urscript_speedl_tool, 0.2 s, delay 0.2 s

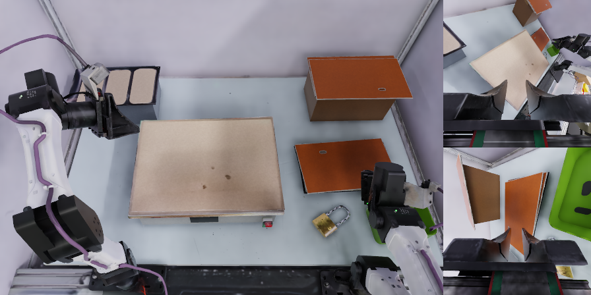R 395 820 420, 43 59 68, 10 72 -69, 26. L -231 639 475, 77 44 46, 63 -45 -63, 42. Camera 937, -1 84 54, 100 2 0

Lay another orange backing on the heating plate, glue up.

speedl(in_tool([0.026, -0.037, -0.025, 0.20, -0.16, -0.67]), a=5) # right
rq_move(175) # right
speedl(in_tool([0.000, 0.000, 0.000, 0.00, 0.00, 0.00]), a=5) # left
rq_move(131) # left
